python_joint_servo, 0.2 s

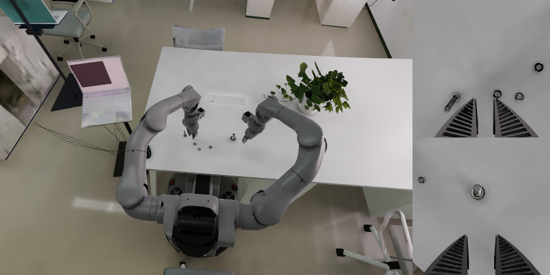R joints 38 -43 -138 -92 103 -58 10, 533 -244 129, 11 9 -99, 65 -76 1, 43. L joints -18 7 125 -53 -108 71 -12, 565 96 73, 1 0 -100, -66 -75 -1, 26. Camera -170 -23 1293, 51 2 -86, 8 -100 3
right.servo_j([0.672, -0.744, -2.412, -1.609, 1.802, -1.016, 0.182])
right.gripper.move(0.043)
left.servo_j([-0.306, 0.124, 2.189, -0.931, -1.884, 1.231, -0.211])
left.gripper.move(0.026)

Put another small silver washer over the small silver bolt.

left.servo_j([-0.245, 0.123, 2.162, -0.920, -2.033, 1.223, -0.026])
